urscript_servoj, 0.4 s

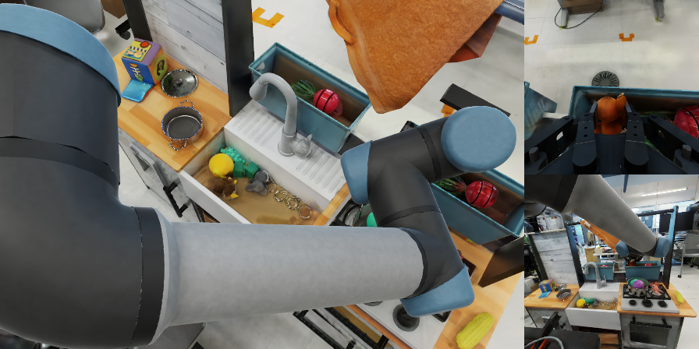R joints -220 -25 54 -140 -65 -40, 842 -398 174, 52 12 -85, 10 -99 -8, 32. Camera 358 -390 772, 35 29 -89, 64 -77 0
servoj([-3.8431, -0.4368, 0.9500, -2.4427, -1.1314, -0.6968])
rq_move(159)

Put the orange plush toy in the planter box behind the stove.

servoj([-3.8395, -0.4285, 0.9407, -2.4354, -1.1390, -0.6954])
rq_move(61)
